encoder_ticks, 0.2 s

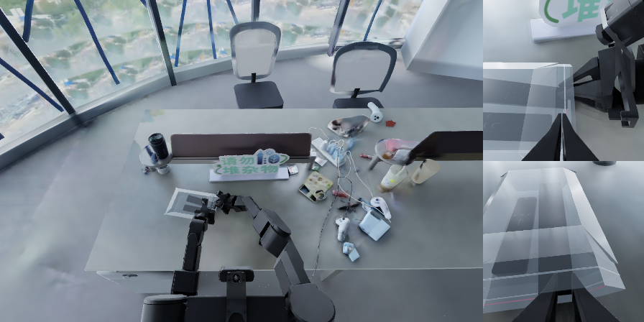R joints -56 -6 60 -20 -27 43 -1, 577 132 26, 27 83 -49, 95 -31 -1, 14. L joints 13 -4 -5 95 9 -5 -52, 516 152 79, 80 -20 -57, -21 -98 4, 1. Camera -52 -12 1211, 62 0 -79, -1 -100 0
1414,1974,2734,1826,1742,2534,2039,14,2195,2008,1987,3126,2150,1990,1451,1

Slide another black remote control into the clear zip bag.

1408,1957,2732,1833,1741,2527,2051,14,2195,2011,1983,3126,2149,1988,1453,0
